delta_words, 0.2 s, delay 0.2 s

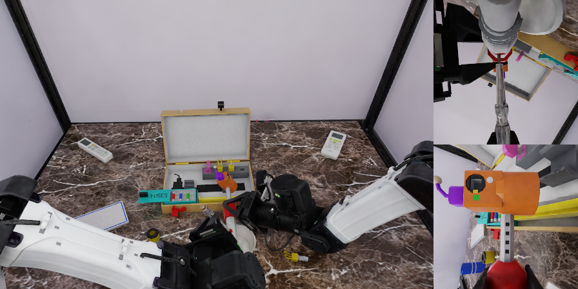R 28 588 453, -77 39 51, 50 86 9, 30. L -13 517 366, 8 23 97, -87 50 -5, 13. Camera 663, -1 65 76, 100 1 0

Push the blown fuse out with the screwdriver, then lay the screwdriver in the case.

R left 1 down 1 near 1 tipaway 0 close 12 L left 1 down 5 tipnear 1 cw 1 close 13
